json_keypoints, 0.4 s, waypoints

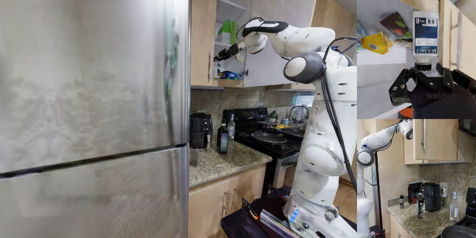R 661 -26 809, 84 44 -30, -46 89 1, 66. Camera -155 665 499, 91 -37 -20, -38 -93 -1
{"arm": {"points": [559.1, -78.6, 845.7, 680.4, -64.0, 808.8, 640.7, 12.7, 809.7]}}

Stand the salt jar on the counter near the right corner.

{"arm": {"points": [584.5, -74.2, 842.9, 705.9, -59.6, 806.1, 665.3, 17.6, 806.1]}}
